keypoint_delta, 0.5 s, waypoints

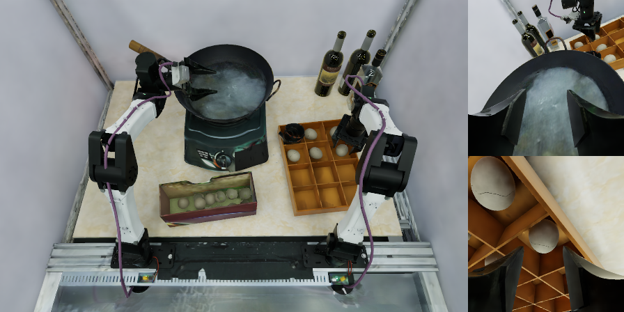R 365 906 524, 11 98 18, 85 0 -53, 52. L -93 673 638, 100 -2 5, 6 46 -88, 57. Camera 959, -3 88 48, 100 4 0

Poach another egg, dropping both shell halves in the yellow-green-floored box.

R499520497503501495496501501 L500500500500502496500498504
